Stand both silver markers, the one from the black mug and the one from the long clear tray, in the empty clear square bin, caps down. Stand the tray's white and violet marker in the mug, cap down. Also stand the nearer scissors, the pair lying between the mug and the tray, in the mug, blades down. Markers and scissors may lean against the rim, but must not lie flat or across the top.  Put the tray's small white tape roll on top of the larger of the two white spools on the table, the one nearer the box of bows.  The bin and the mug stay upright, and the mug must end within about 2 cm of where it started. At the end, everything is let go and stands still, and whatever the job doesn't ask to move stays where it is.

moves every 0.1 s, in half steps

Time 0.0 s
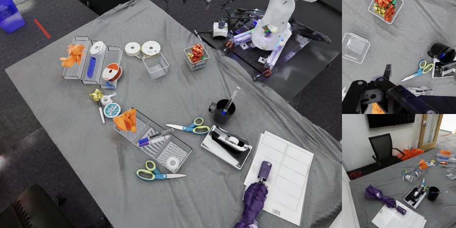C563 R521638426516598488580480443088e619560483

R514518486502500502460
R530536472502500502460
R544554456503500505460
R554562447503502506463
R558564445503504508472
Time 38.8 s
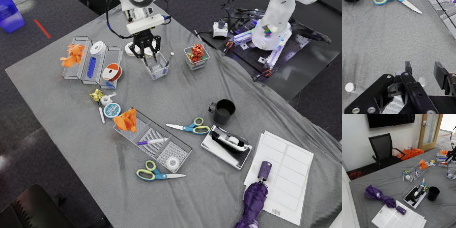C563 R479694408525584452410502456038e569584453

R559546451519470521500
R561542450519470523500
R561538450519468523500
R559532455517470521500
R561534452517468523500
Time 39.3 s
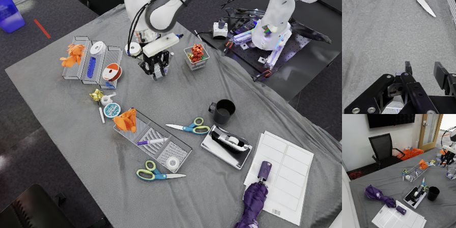C563 R486701398521591465418497443038e574582446

R562536448517466524500
R557534455515468522500
R559534450517468523500
R559536450517466523500
R553532455517470521500
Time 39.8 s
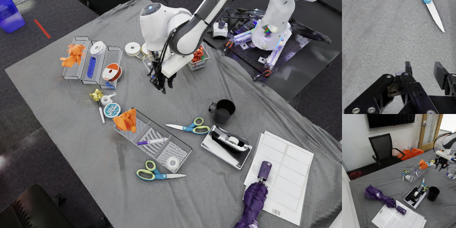C563 R496708385513597478433492426038e580581439

R555534449517470523500
R554536447517470523500
R549536450517472521500
R550540446517472523500
R548544444519472523500
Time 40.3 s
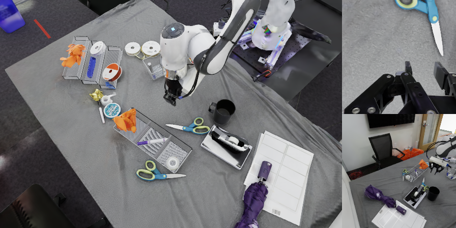C563 R505713373503599488449492414038e586582433

R541546449519474523500
R542548445519472523500
R537548449519472525500
R533546452519474523500
R520536468514482518500
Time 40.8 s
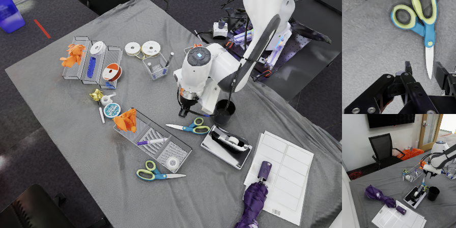C563 R514720362492600497465495406038e592585425

R514532474512486516500
R507526479510486515500
R505524478510488514500
R505524476510488514500
R505522478509490511500
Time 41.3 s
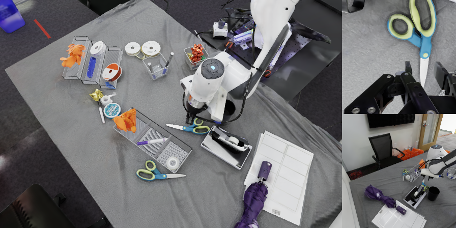C563 R518722358486599501473497404038e595587421

R501520480509490511500
R499520480507492511500
R496520481507492511500
R498520482507492511500
R496518483507494509500
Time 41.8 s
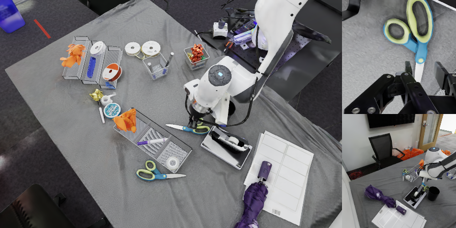C563 R520724355483599503477499403038e597588418

R496516487505496509500
R491514491505496507500
R491512495503498506500
R491510495503498505500
R491510495503498505500
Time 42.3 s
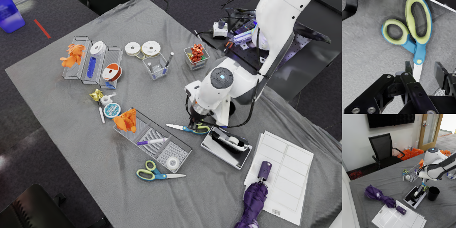C563 R520725354482598503478499402038e598589417

R493510495
R497510495
R498506498
hold
hold
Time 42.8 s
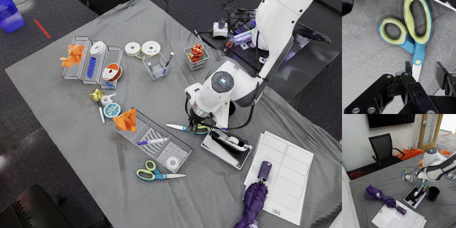C563 R519726354480598505479500402038e598591416

hold
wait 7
R500516502
R496530501
R496532501
R492540499
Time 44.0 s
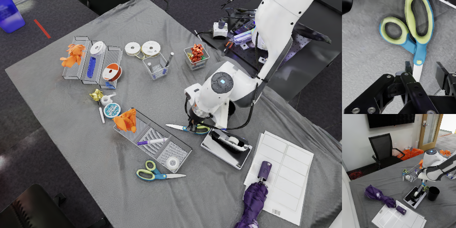C563 R519728354479598505479501402038e598592415

R490544497
R491542495
R491540491
R491536489
R492534487
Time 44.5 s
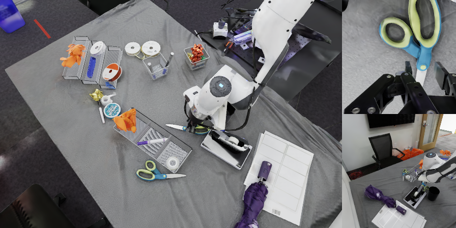C563 R518733355479598506480501402038e597595413

R492532487
R492532487
R493528489
R495522489
R497518490
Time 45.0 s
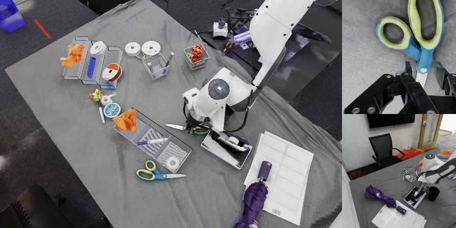C563 R517736355478597506480502402038e596597412

R498514488
R500512488
R497512492
R497510495
R498506498
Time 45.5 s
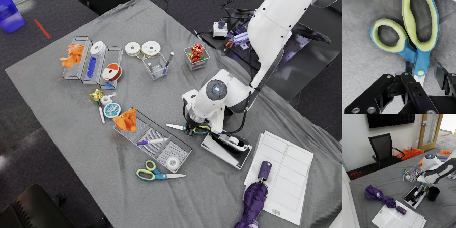C563 R517737354480598505478500402038e594598412

hold
hold
hold
hold
hold
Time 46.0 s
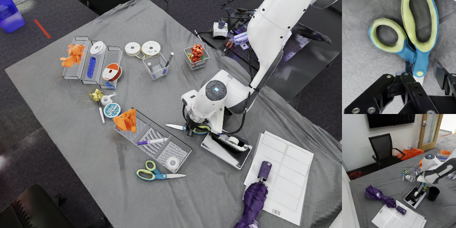C563 R516738353480598504479500402038e594599412

hold
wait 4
R502496502500500500462
R502496502500500500462
R502496502500500500464
R502496502500500500474
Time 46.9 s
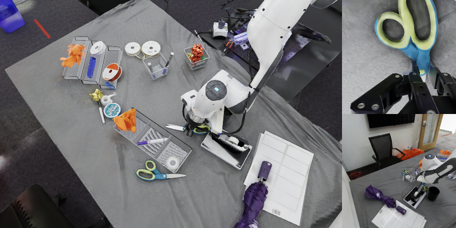C563 R516738353480598504479500402021e594599412

R504498503500500500479
R504498503500500500479
R499472504500500500479
R495444505
R487402506
R484366512
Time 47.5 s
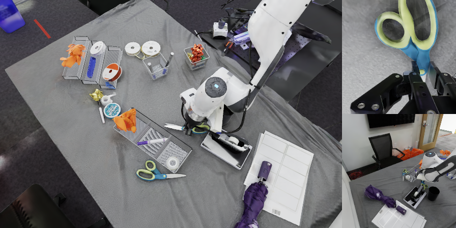C563 R514731352479598502479498402021e595596414

R503346521503502490490
R523340525502502484490
R556372532498502471490
R582404537495502463490
R576444537497502465490
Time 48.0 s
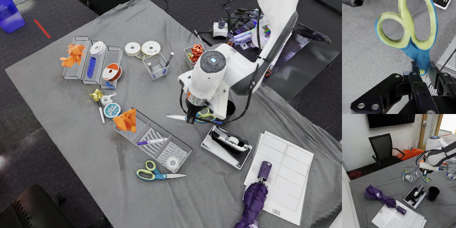C563 R519707353491600500477498403021e597582425

R580458535495502463490
R585460532493504461490
R571466526492504467490
R575456524491504462490
R585446528490504458490
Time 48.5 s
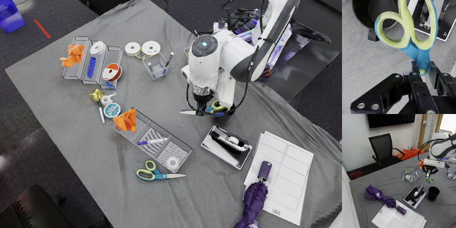C563 R532702356513599495475498403021e597576433

R595438529488504452490
R599432530489504450490
R599432532489504450490
R597436531489506450490
R571452526491504462490
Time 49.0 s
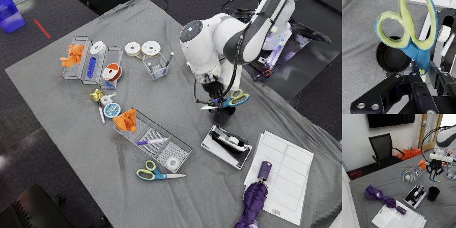C563 R549691360542590486473498404021e597572440

R567462525493504465490
R567470523494504467490
R568474521494504467490
R560484522496504471490
R550490521495504475490
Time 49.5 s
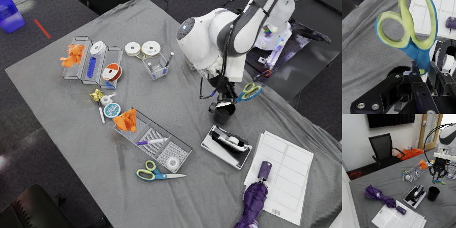C563 R560688362558579481471498404021e597571443

R540494520497504479490
R532494516498504482490
R528494516500504484490
R524494513500504486490
R522494513500504486490
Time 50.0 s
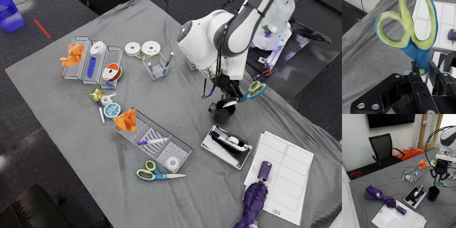C563 R566688363565573478470498405021e597571444

R522496513500504486490
R518494513502502488490
R511494512501502492490
R507494509503502494490
R503494508503502494490
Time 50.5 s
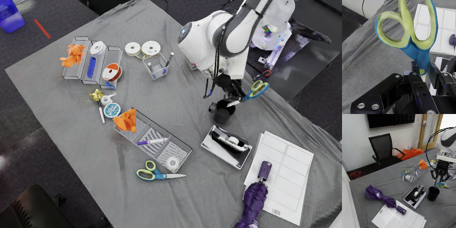C563 R568689364567571477470498405021e597571444

R503492508503502494490
R501492508503502494490
R499494506
R499494504
hold
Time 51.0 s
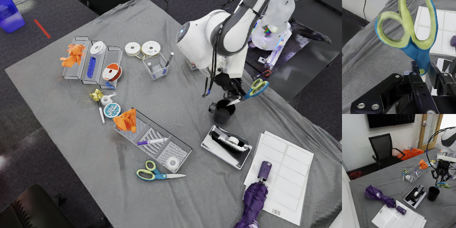C563 R568688365569569477469499405021e596571444

hold
hold
hold
hold
hold
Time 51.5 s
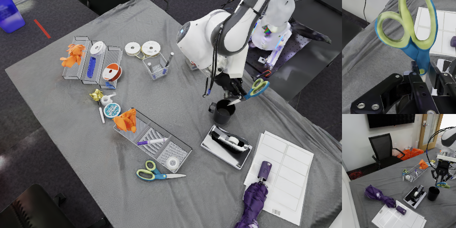C563 R569687365569569477469500405021e596571444

hold
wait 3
R494522501
R490544503500500498490
R483572506499500494490
R477590505497500494490
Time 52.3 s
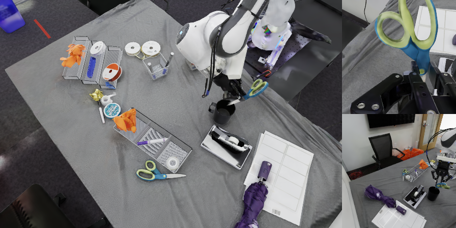C563 R569691366570568478468502405021e595572443

R475596503495498493490
R476576497495498495490
R477566491494498497490
R480554487494498499490
R482548487492498499490
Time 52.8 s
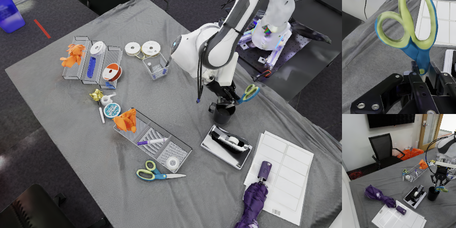C563 R566701368572566477468503405021e590577438

R483546490492498499490
R485544492494498499490
R485542492494498499490
R487540492494498499490
R487538492494498499490
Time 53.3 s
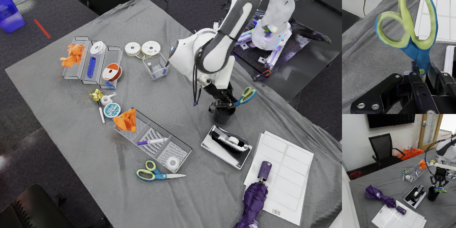C563 R565706368573564477468503405021e587580435

R489538492494498499490
R489532492494498499490
R491526493494498499490
R491522493494498501490
R493518493494498501490
